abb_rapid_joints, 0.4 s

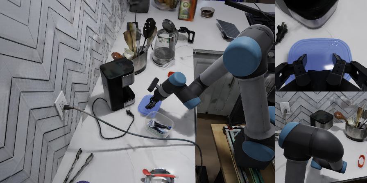R joints -211 -62 126 -183 -83 -14, 578 -157 26, 48 -14 -87, -27 -96 1, 60. Camera 500 686 976, 12 -69 -71, -99 -17 -1
MoveAbsJ [-211.3,-62.4,126.5,-183.4,-82.6,-13.6], vmax, fine, tool0;
g_MoveTo 60.1;

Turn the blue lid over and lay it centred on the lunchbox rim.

MoveAbsJ [-213.6,-63.6,129.1,-183.7,-80.1,-18.2], vmax, fine, tool0;
g_MoveTo 60.2;
